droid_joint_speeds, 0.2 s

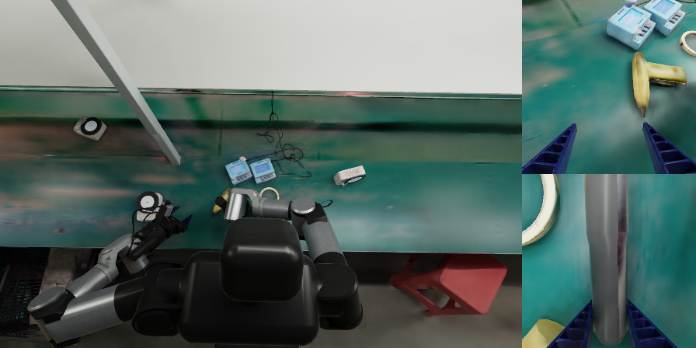R joints -67 -6 80 -68 -53 83 72, 280 21 17, 3 -23 -97, -99 -17 1, 32. L joints 34 78 -13 -122 9 -1 43, 282 293 143, 67 -43 -60, -48 -87 10, 68. Camera 45 -18 1282, 34 -1 -94, 2 -100 1

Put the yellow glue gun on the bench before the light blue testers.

[0.00, 0.01, 0.02, 0.00, 0.00, -0.01, -0.06, 0.57, 0.00, 0.00, 0.00, 0.00, 0.00, 0.00, 0.00, 0.34]
